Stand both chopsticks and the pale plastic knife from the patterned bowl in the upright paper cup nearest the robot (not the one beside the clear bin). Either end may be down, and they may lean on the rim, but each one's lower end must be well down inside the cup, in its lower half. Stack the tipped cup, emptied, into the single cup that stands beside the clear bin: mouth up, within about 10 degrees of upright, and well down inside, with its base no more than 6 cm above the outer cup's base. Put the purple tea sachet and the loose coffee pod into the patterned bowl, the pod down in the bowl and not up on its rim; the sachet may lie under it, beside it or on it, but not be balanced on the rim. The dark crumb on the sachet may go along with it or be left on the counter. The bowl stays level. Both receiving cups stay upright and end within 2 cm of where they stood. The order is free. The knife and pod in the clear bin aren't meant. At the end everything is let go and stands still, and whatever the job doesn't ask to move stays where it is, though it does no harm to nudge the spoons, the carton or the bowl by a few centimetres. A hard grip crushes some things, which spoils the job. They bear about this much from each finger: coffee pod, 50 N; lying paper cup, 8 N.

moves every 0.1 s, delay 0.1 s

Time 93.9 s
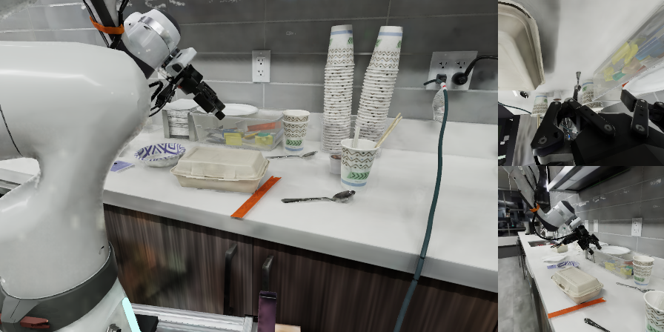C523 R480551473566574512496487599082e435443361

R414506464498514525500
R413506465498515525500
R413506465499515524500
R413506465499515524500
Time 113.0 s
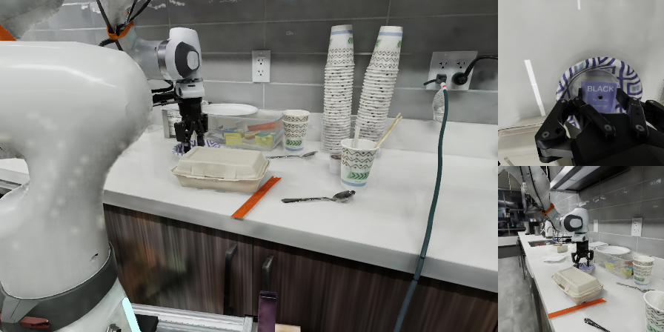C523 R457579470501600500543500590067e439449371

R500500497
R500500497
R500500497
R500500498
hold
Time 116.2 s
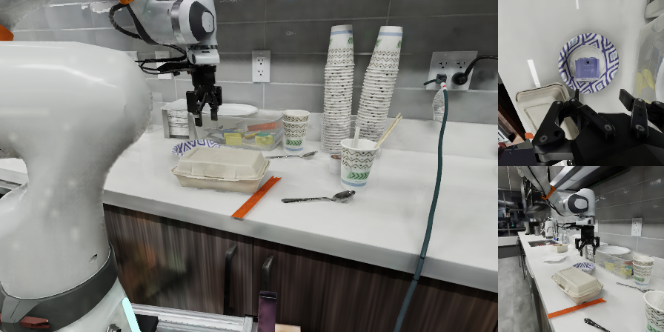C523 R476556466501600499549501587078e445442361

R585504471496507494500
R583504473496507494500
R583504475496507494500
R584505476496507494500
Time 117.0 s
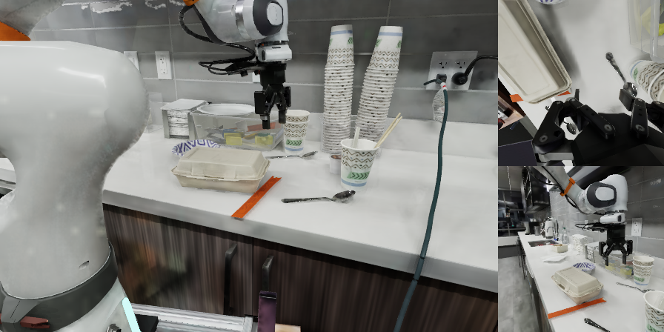C523 R523555450506600494563501578078e456444363

R587513484495507494500
R581521486495507495500
R577527488496506496500
R561527493496505497500
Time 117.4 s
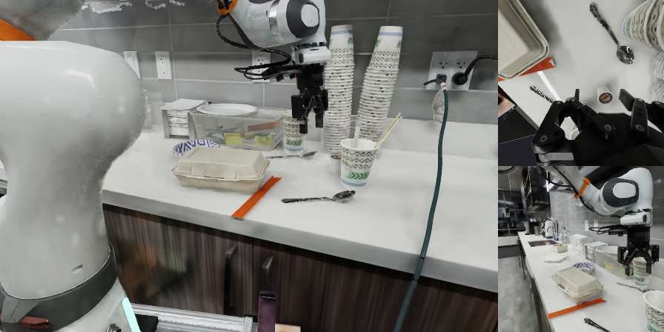C523 R550558442510599490570500572078e463450370

R548525497497503497500
R529517502497501497500
R515510506
R507505508
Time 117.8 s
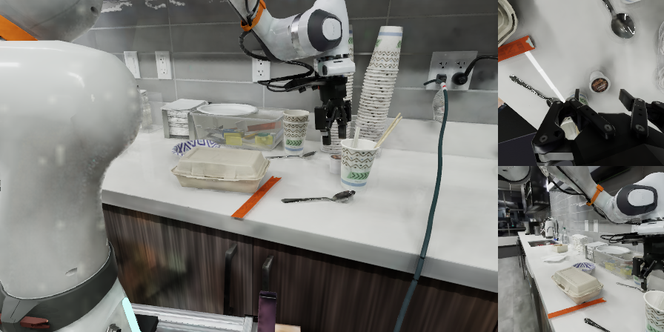C523 R561564440511599487572501570078e468456374

R505502507
R503502505
R503502503
R502503501
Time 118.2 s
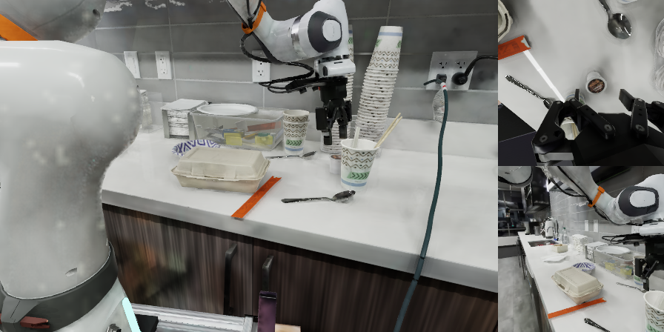C523 R562564441512598487571500570078e468458376

R502502500
R501501499
hold
hold
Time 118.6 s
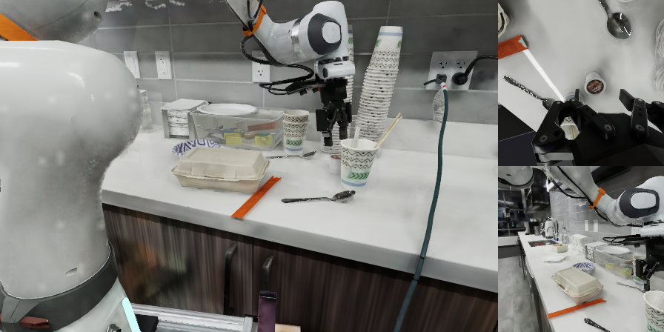C523 R563565442513598486571500570078e469459377

hold
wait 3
R501510498
R502520496
R504532494
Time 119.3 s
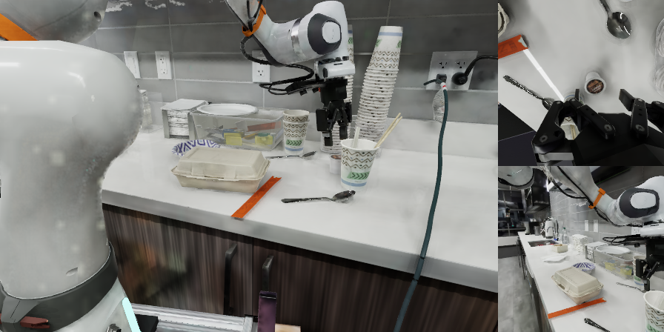C523 R562566442513598486571501570078e468459377

R507540494
R509540495
R508538496
R506526499
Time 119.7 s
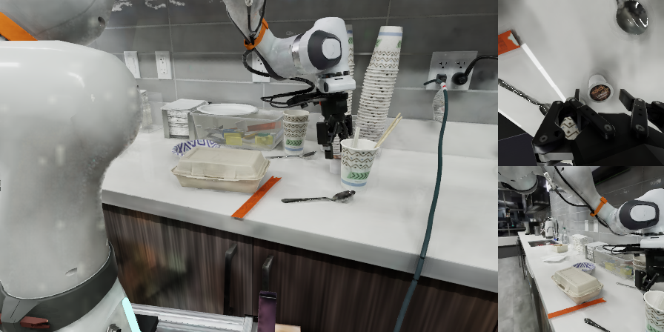C523 R564576439512598484572502570078e470463380

R503515501
R502506503503500500460
R501502504503500500460
R501501504503500500460
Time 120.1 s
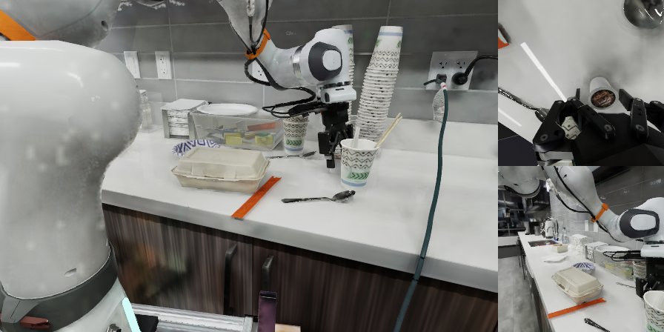C523 R564580438512598484572502570065e471465382

R501501504503500500460
R500501503503500500460
R499500502502500500460
R498500501501500500460
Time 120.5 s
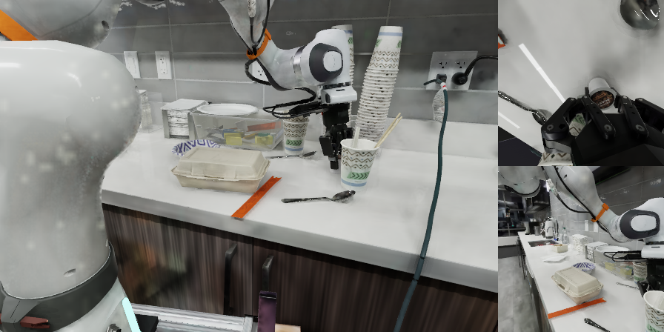C523 R565580439513598486572501570044e471465381

R497500499501500501460
R497500499500500500460
R498500498
R498500498
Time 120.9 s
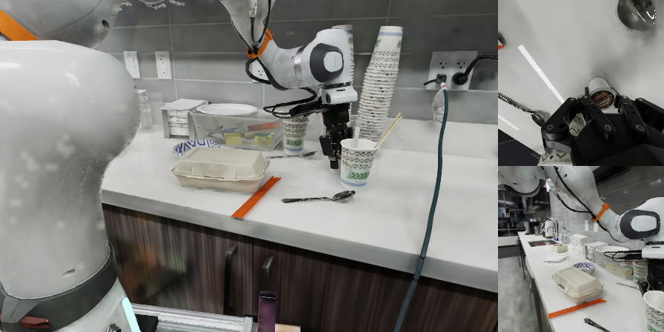C523 R565580440513598487572500570044e472465381

R498500498
R498500498
R499500498
hold
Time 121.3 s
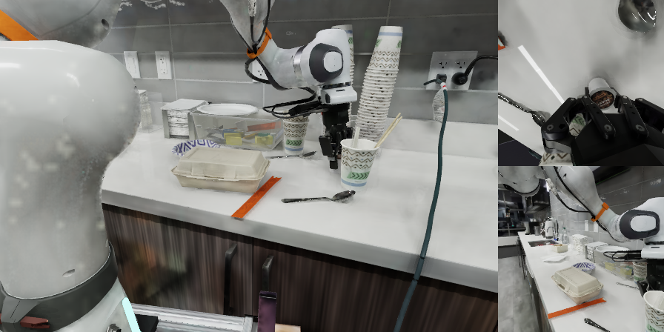C523 R565580440512598487572500570044e472464381

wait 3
R497488500
R494476500
R485454502
R478435503
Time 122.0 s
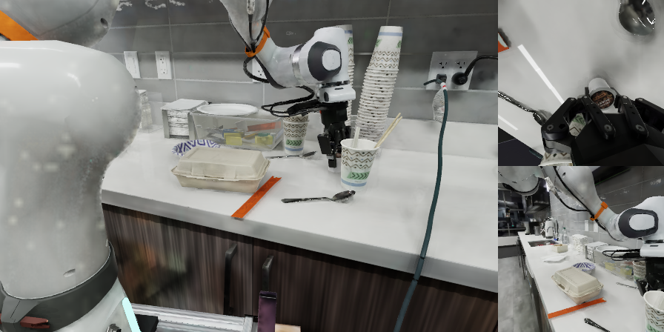C523 R563577441513598487570500571044e469461379

R461428505499499501490
R448429507500498501490
R432449509500496501490
R422467509499494501490
